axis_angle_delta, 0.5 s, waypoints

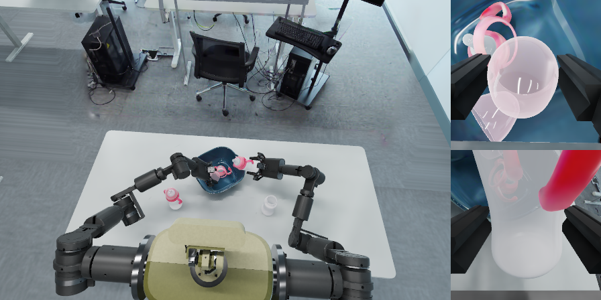R 546 -133 153, 39 66 -64, 90 -13 42, 64. L 510 49 74, 21 -44 -88, -98 -16 -15, 58. Camera -80 -42 1289, 53 3 -85, 7 -100 1

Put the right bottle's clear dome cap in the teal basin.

right position: 0.3 -0.3 0.2; rotation: 0.12 -0.65 -0.75 0.5; gripper: 2.3
left position: 0.1 -0.6 -1.1; rotation: 0.72 -0.31 -0.62 0.3; gripper: 7.1
